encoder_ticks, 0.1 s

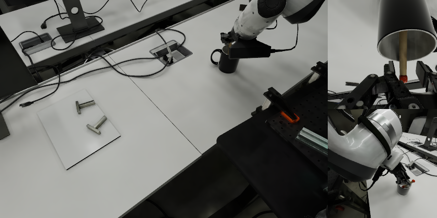R joints -42 49 28 -127 -147 139 145, 539 -113 122, 55 -33 -77, 50 86 -1, 37. Camera 19 502 634, 56 -30 -78, -51 -86 -4
1568,2605,2364,600,378,3633,3701,37

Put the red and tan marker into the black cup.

1567,2597,2366,593,380,3634,3702,38
